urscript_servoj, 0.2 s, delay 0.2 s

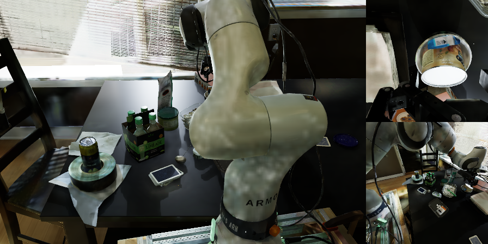R joints 1 55 -16 -73 17 138 -3, 787 -157 140, 20 -7 -98, 26 97 -1, 88. Camera -491 229 772, 83 -15 -53, -18 -98 -1
servoj([0.0135, 0.9625, -0.2863, -1.2751, 0.2910, 2.4144, -0.0466])
rq_move(0)

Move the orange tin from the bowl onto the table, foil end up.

servoj([0.0100, 0.9921, -0.2898, -1.2454, 0.3170, 2.4246, -0.0583])
